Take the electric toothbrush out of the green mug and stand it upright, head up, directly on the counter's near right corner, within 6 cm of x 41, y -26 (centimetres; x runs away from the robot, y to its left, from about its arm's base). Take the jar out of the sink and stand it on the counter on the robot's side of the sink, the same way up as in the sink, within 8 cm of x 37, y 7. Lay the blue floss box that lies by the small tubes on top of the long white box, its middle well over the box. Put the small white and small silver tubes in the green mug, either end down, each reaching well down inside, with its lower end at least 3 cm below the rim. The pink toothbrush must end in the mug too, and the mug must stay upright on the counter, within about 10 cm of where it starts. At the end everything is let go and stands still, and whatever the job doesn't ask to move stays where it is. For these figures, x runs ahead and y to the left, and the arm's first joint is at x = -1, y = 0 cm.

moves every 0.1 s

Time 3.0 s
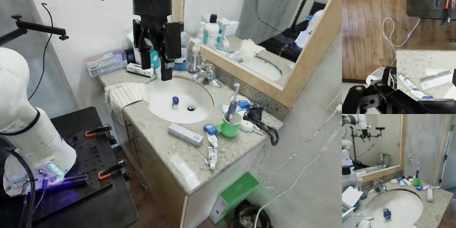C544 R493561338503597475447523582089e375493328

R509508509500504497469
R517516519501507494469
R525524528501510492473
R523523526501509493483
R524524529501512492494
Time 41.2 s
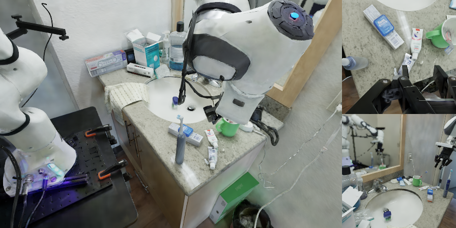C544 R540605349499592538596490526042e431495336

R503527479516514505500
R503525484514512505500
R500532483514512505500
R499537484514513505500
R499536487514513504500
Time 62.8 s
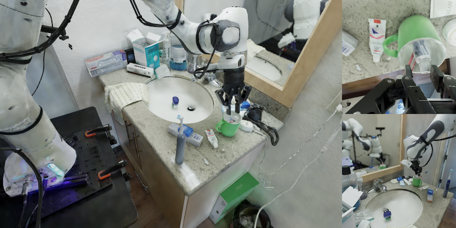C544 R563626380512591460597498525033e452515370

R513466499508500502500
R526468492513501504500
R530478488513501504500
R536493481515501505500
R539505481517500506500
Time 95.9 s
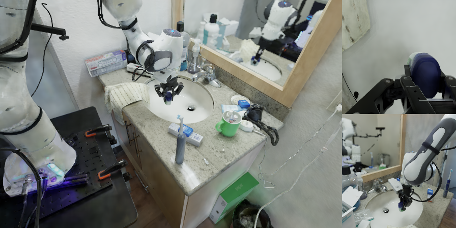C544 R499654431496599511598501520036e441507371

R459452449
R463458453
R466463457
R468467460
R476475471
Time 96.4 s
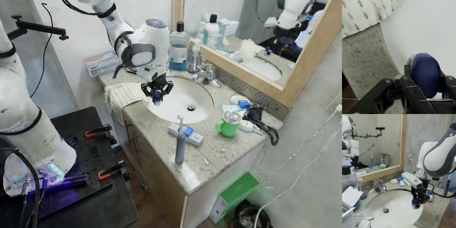C544 R487642415498599511598500519036e425494359

R475480471
R474484469
R473487467
R478489473
R484499481
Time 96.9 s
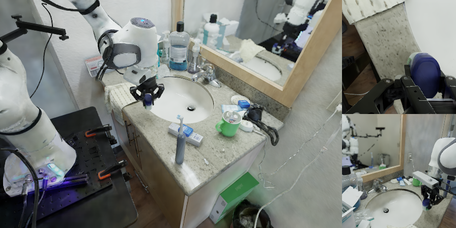C544 R478638404498599511598500520036e414490352

R490507489
R495513494
R499516497
R502516500
R503516501
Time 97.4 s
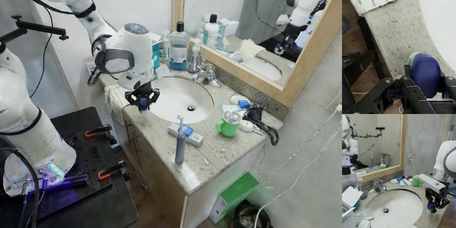C544 R474641400497599511598501520036e412490351

R504515503
R504515504
R505514504
R504514504
R505511505
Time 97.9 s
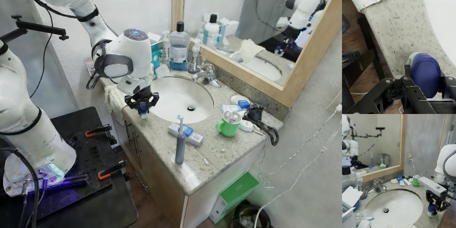C544 R474644399497599511598501520036e415490353

R505509506
R505506507
R506505508
R506505508
R506505508
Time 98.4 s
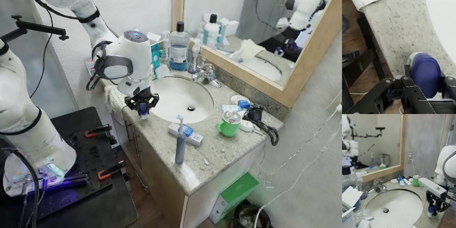C544 R474646398497599511598501520036e416491353

R505504508
R504503507
R504502505
R502501503
hold
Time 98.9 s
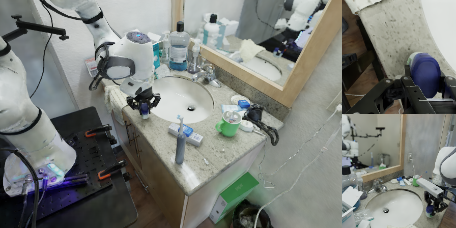C544 R475647400497599512598501520036e418491355

hold
hold
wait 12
R499501499
R499504499
R499504499
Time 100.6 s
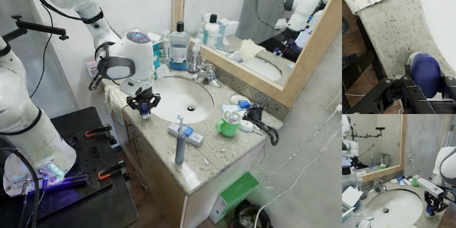C544 R475647400497599512598501520036e419491355

R500504500
R500503500500500500528
R501503501500500500528
R501503501500500500528
R500503501500500500519
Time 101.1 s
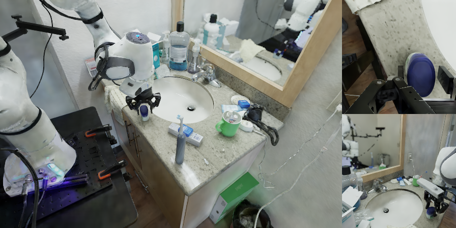C544 R475647400497599512598500520059e419492355

R500503500500500500510
R500503500
R500503500
R500503500
R500503500
R500502501
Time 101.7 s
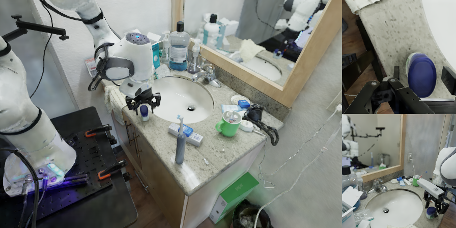C544 R475648400497599512598500520064e419492355

hold
hold
hold
hold
hold
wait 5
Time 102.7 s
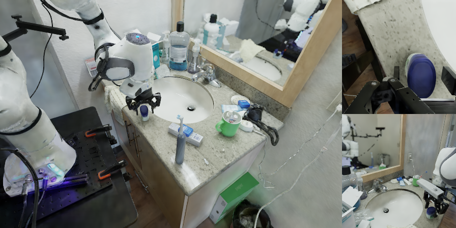C544 R475648400497599512598500520064e418491355

R500477500
R500453500
R499430499
R498414495
R497431490
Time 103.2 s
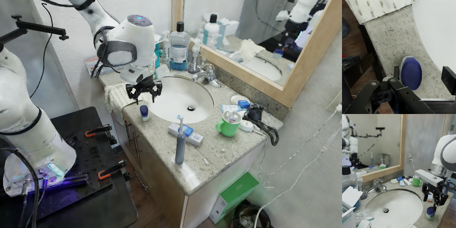C544 R476632404496599514598501521064e408489349

R496454485497502499500
R495479483496502499500
R495495481496502500500
R496501482496502501500
R497501483496502501500
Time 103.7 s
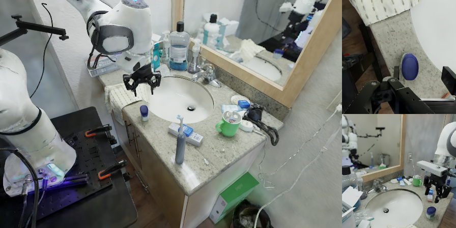C544 R475624403497599514598500521064e398488343

R498499487497502500500
R499497492
R499496496
R499497499
hold
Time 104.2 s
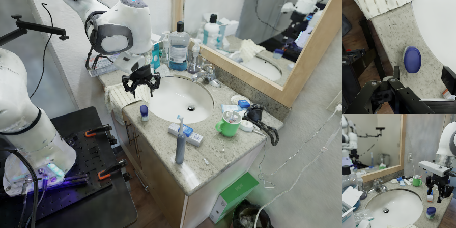C544 R475624400498599511598500519064e396488343

hold
hold
hold
hold
hold
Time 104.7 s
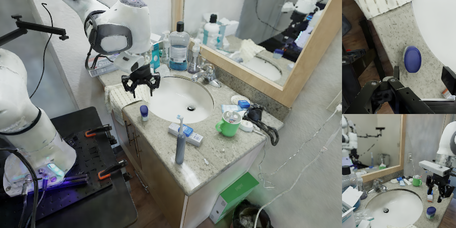C544 R475624400498599512598500519064e396488342

hold
hold
hold
hold
hold
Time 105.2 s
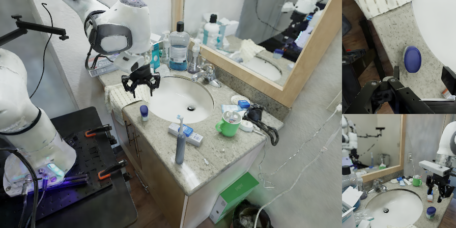C544 R475624400498599512598500519064e396488342

hold
hold
hold
hold
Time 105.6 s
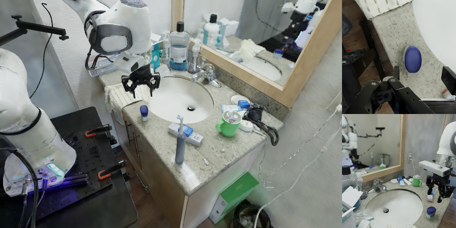C544 R475624400498599511598500519064e396488342

hold
hold
hold
R501499501
R501499501
R501499501
R501499501
done
